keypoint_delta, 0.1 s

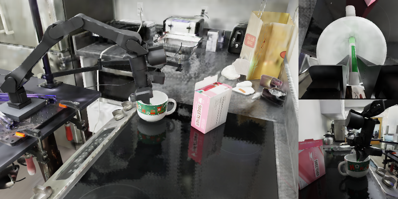R -5 453 790, 21 98 -6, 2 -6 -100, 14. Camera 518, 0 48 88, 100 0 0

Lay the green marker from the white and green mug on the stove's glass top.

R499496500501499486500501514
